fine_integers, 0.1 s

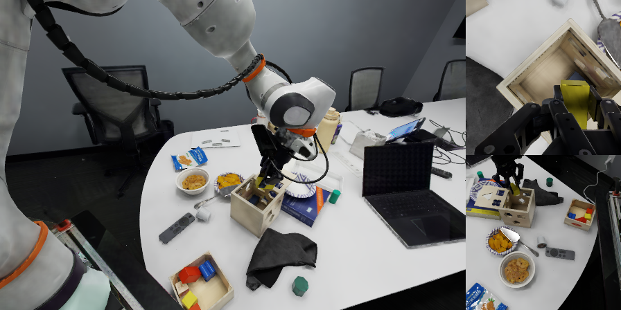R 519 -167 194, -22 28 -94, 76 65 2, 30. Camera 78 -348 644, 67 45 -59, 58 -82 2
51874,-16721,19384,-11652,-25623,-2352,3000

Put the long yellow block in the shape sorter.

52500,-16904,18559,-12065,-25294,-2232,53
